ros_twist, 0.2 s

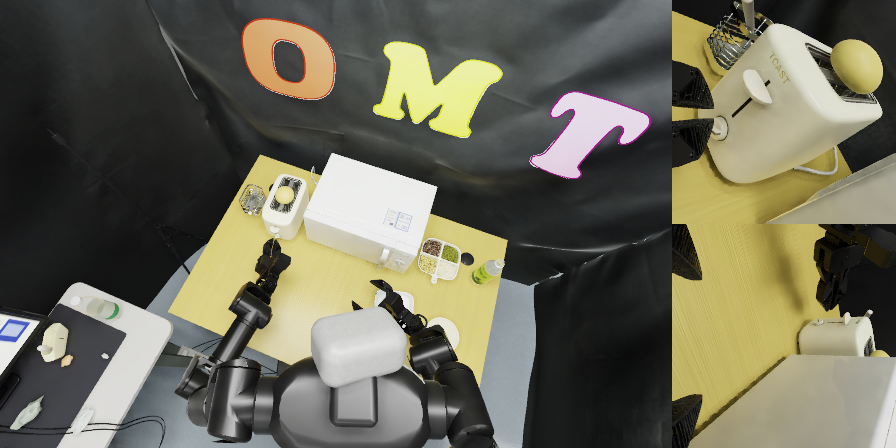R 338 -61 142, 58 64 -50, 74 -67 0, 92. L 536 276 87, 90 1 -43, -25 -80 -54, 7. Camera 56 43 1343, 41 -1 -91, 2 -100 2

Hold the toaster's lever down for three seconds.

right_twist: {linear: {x: 0.000, y: 0.000, z: 0.000}, angular: {x: 0.00, y: 0.00, z: 0.00}}
right_gripper: {position: 0.092}
left_twist: {linear: {x: -0.006, y: 0.001, z: 0.092}, angular: {x: -0.69, y: 0.20, z: -0.02}}
left_gripper: {position: 0.005}
